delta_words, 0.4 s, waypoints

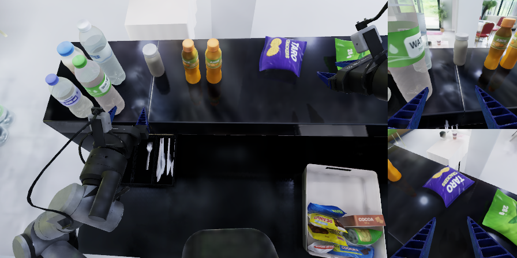R 298 573 396, -37 62 69, 88 0 47, 56. L -234 609 321, 11 23 97, 99 -5 -11, 82. Camera 1099, -8 92 39, 100 9 0

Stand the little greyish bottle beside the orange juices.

R right 0 tipaway 0 open 1 L right 43 up 1 away 75 tipaway 9 ccw 3 tipleft 1 open 1
